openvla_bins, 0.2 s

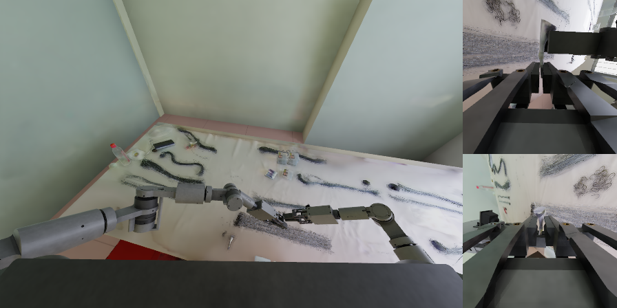R 277 316 729, -74 32 59, 63 64 45, 11. L 251 348 715, 74 58 34, 63 -42 -66, 4. Base. Camera 892, 0 -69 -72

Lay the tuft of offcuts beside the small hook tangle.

128 128 128 127 128 128 139 127 128 129 129 128 128 0 128 128 128
